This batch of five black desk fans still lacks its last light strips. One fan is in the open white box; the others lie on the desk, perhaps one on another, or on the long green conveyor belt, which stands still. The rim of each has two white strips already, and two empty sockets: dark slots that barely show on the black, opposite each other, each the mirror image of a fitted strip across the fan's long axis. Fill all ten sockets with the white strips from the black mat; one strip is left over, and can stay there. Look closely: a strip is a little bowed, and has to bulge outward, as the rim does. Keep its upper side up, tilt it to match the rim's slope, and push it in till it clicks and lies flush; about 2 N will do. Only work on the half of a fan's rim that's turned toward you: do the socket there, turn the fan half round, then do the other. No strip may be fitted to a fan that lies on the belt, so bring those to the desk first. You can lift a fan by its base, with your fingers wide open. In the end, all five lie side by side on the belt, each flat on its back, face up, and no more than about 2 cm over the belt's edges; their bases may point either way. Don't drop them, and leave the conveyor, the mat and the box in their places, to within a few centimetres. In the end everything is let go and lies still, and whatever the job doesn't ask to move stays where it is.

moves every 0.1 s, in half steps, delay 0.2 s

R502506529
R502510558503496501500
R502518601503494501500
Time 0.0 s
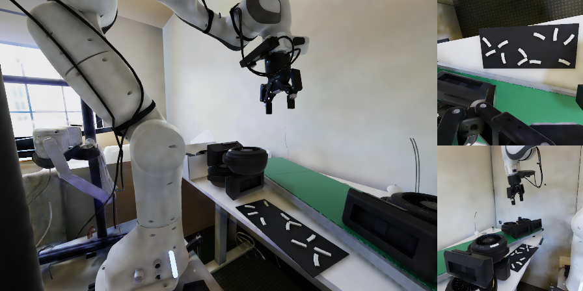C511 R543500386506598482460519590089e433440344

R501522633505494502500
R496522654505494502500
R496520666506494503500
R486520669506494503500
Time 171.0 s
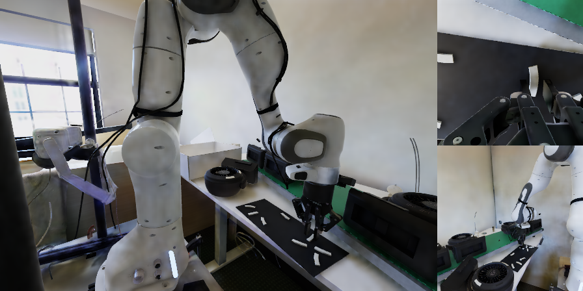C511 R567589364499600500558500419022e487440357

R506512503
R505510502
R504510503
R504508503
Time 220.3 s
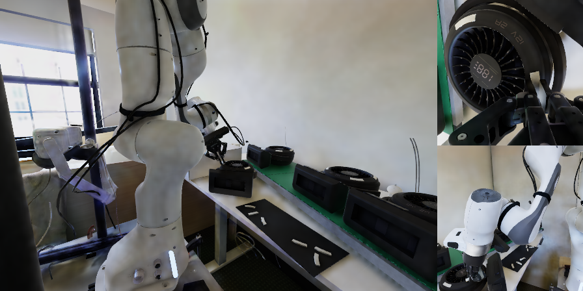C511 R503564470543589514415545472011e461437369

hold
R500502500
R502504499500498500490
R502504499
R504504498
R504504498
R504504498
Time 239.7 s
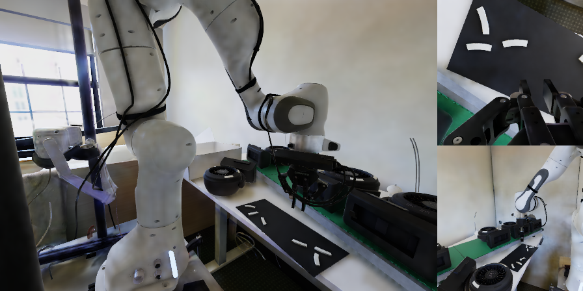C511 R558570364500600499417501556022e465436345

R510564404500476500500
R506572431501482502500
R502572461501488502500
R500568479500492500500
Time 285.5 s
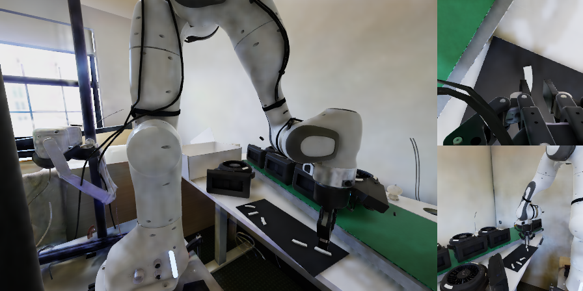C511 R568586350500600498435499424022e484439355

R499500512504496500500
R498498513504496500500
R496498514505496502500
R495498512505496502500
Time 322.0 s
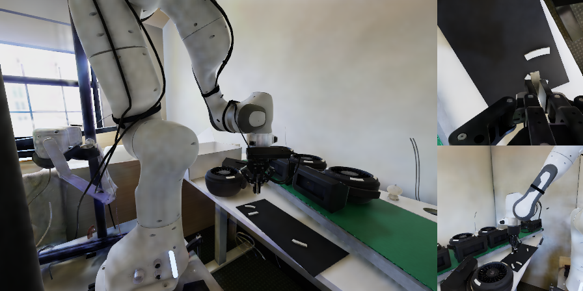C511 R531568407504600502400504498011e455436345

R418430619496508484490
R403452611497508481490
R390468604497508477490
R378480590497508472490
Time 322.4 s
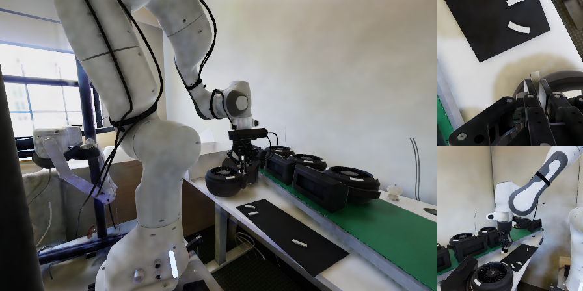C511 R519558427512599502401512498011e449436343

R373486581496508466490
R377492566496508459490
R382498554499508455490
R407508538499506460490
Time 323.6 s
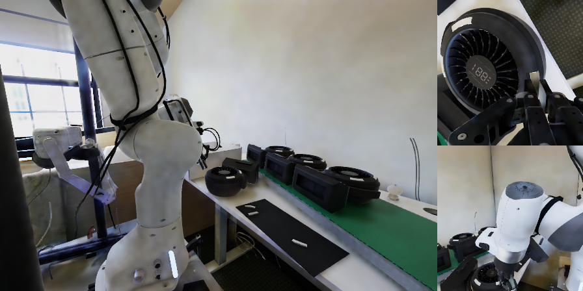C511 R482564446543590500410543501011e440437350

R516496509502504495490
R516494509502504495490
R515494508501504493490
R513496507
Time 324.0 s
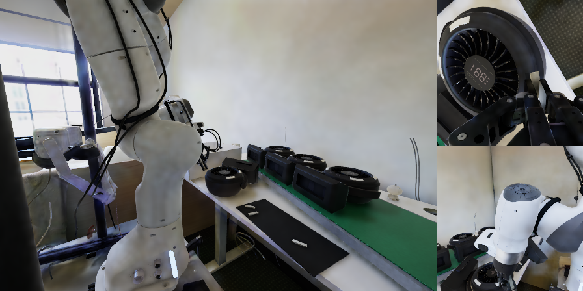C511 R482565447544590500410544501011e441437352

R506498503
hold
hold
hold
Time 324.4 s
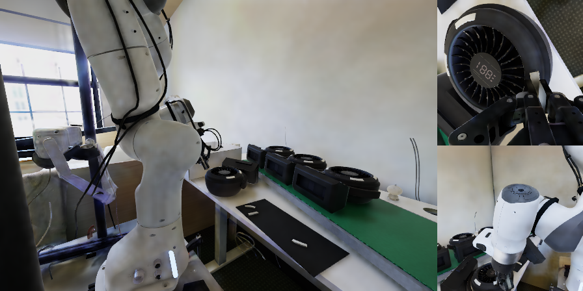C511 R484564448545589500411545503011e441437353

hold
hold
hold
hold
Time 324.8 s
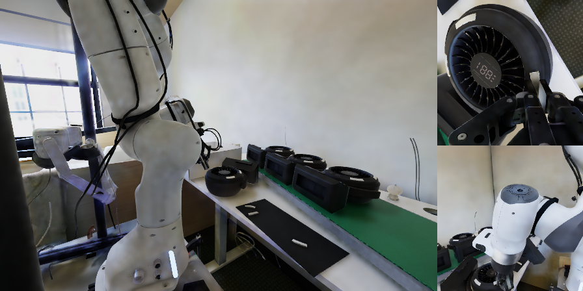C511 R484564448546589499411546503011e441437353

R501502497500498500490
R503504496
R503504496
R502506495
R502506495
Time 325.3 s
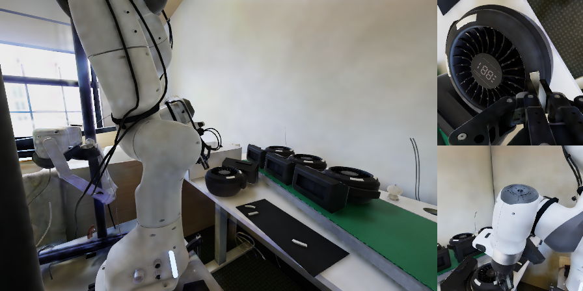C511 R484564448546589499411546502011e441437353

R502506495
R502506495
R502508495
R503508496
R501508497
R500506500
R501504502
R499504503
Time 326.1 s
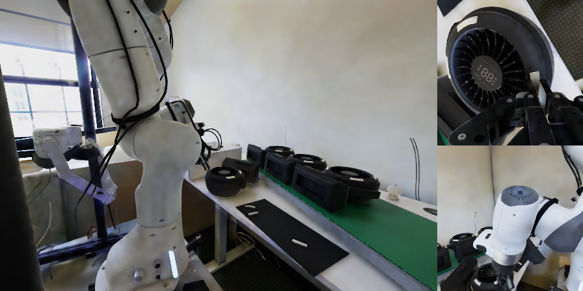C511 R484565447546589498411546502011e441437353

R499504503
R501506502
R503508501
R504510500
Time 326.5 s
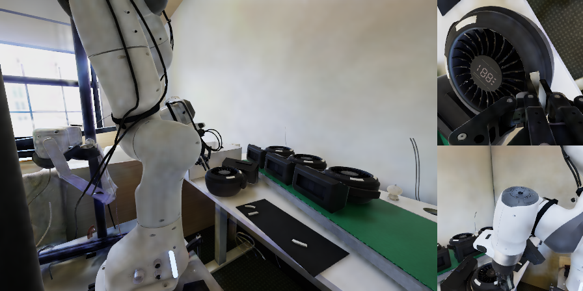C511 R484565447546589499411546502011e441437354

R504512498
R506512494
R506512494
R506512494
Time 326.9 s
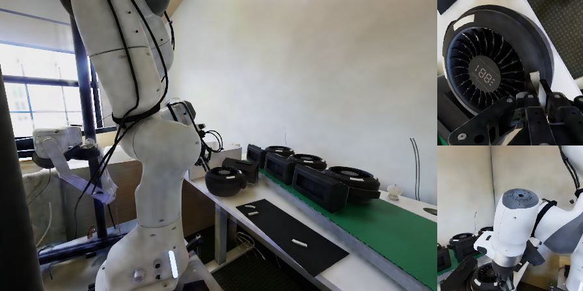C511 R485567447546589500411546502011e442437355

R507514492
R506514490
R505514488
R504510491
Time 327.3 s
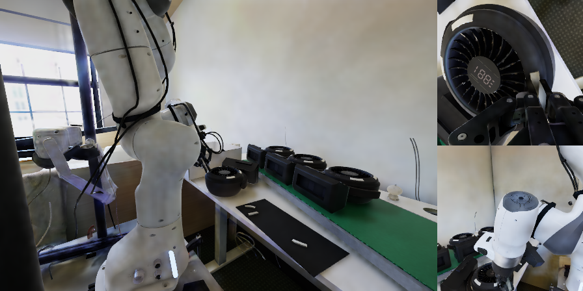C511 R485568447546589500411546502011e442437356

R502508492
R502508492
R502508492
R502508492
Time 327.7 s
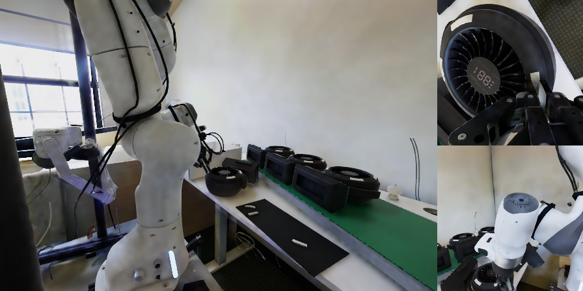C511 R486568447546589500411546501011e443437356

R502508492
R502508492
R502508492
R500504496498500501514
R500500500500500500509
R496488500500500500509
R492476502
R497454511504508503500
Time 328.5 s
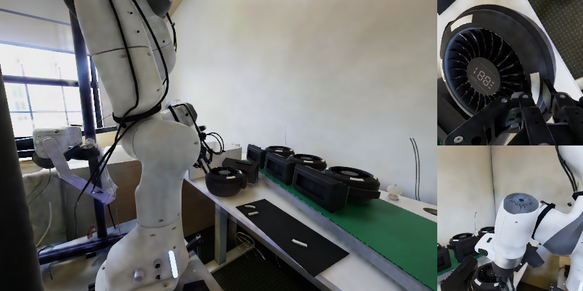C511 R486569447546589500411546501020e442437356

R502434521506514506500
R525424539514530513540
R544422553517542518540
R567440566523562526540
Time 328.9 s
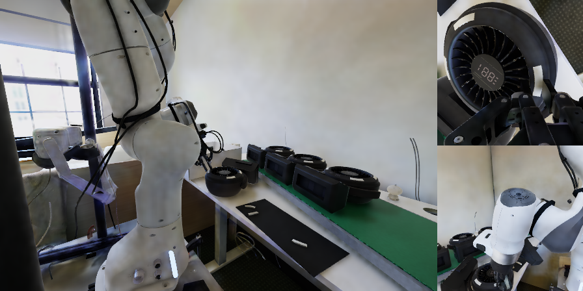C511 R487563449544590501411544510023e442437355

R585460575528580531540
R588482575528596535540
R585498575527606538534
R574506571524612537525
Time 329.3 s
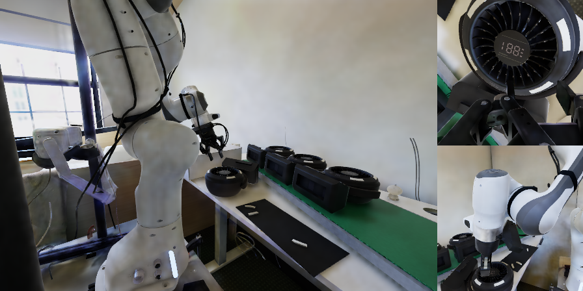C511 R499555458535594502417530547061e447436358

R565506567523614535515
R556504558520616533505
R551502552517618532500
R545500546513618529500
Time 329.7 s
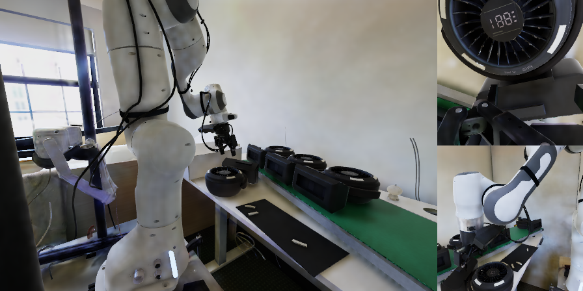C511 R513555467522598501455509589086e459437367

R541498544511618528500
R534502538508614528500
R530504536507610526500
R522514529503590523500
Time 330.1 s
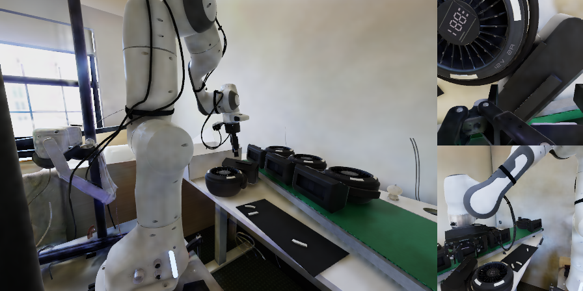C511 R521555472511599501514498599085e469438373

R513522525501574520500
R503530519500548516500
R495534516498530513500
R491522514497516511500
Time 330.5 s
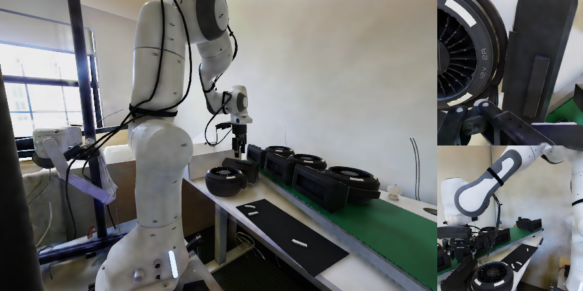C511 R526558474505600501552497585085e476441377

R490510512498510508500
R490500512499504507500
R492496511
R491496509
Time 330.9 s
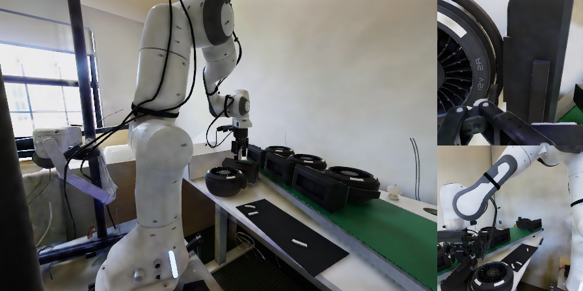C511 R526562475502600500557499582085e479442379

R491496509
R490498507
R491498505
R492498502
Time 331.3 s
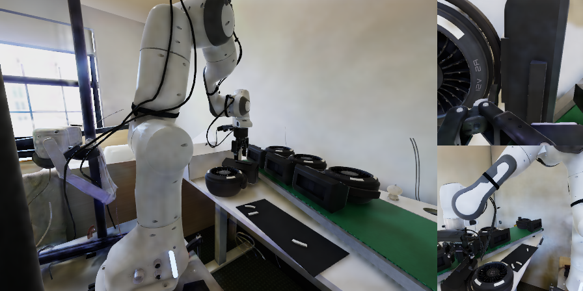C511 R526561475501600500558499581085e479442379

R496500500
hold
hold
hold
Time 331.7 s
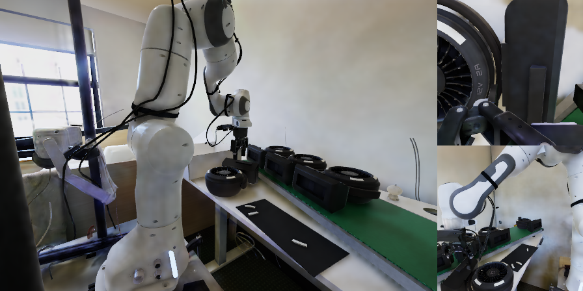C511 R525561476500600500558501581085e479442379

R502512499
R502524499500500500500
R504540498
R504550498
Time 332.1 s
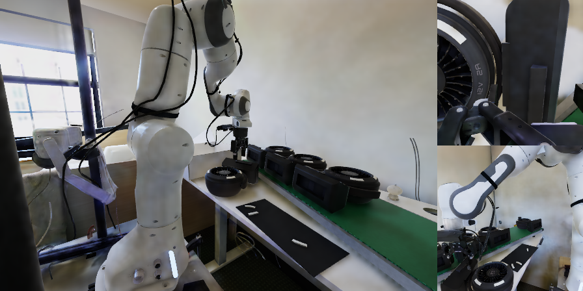C511 R525562476499600499558501581085e480443380

R505550502
R505548502502500495500
R506538499502500492500
R506530499502500492500
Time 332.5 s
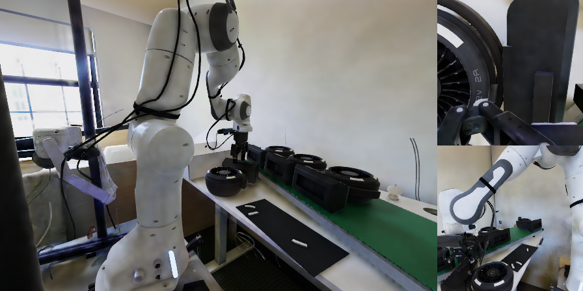C511 R525569476497600499558503581085e483444382

R505524497502502492500
R504520495502502492500
R503518496502502492500
R503516496502502492500
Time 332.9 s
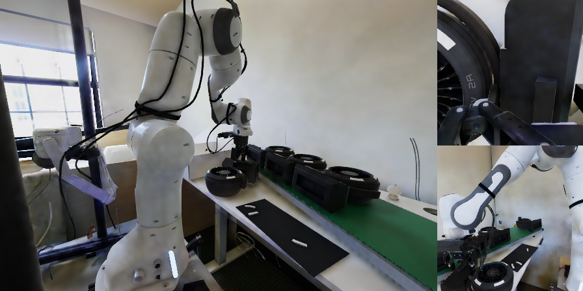C511 R525572476497600499557503582085e485446383

R503512496502504492500
R503510496502504492500
R503508494502504492500
R503506494501502493500
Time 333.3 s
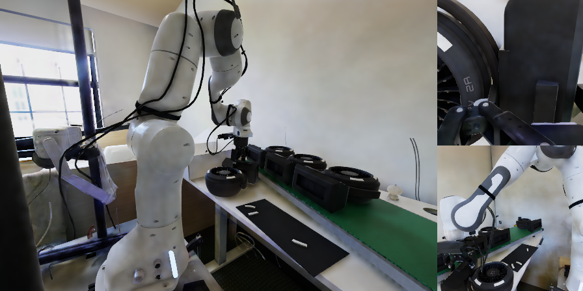C511 R525574476496600499558503582085e485446384

R503506494501502493500
R503504494501502493500
R502504495501502493500
R500502496
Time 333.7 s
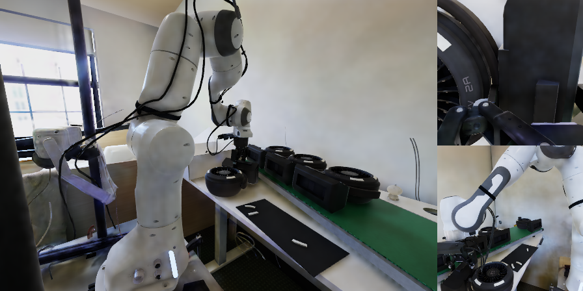C511 R526574476498600499558502582085e485446384

hold
R499496498
R501494497
R501494497
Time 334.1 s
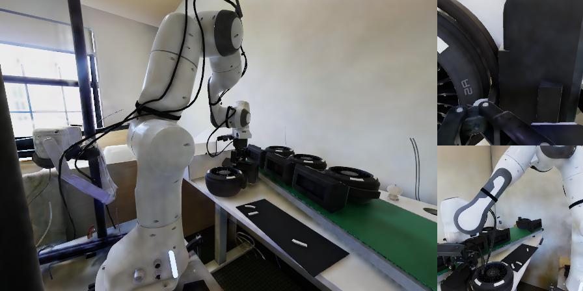C511 R526575476500600499558501581085e485446384

R501494497
R499496498
hold
hold
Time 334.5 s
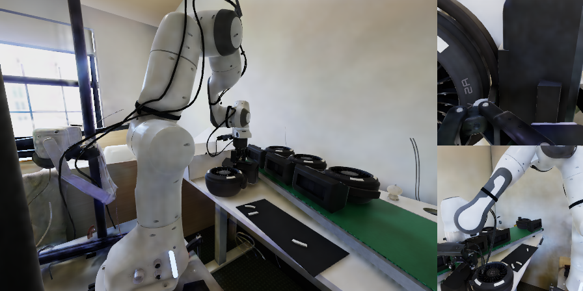C511 R526574476500600500558500581085e485446384

hold
hold
R500500500500500500479
R500500500500500500479
R500500500500500500483
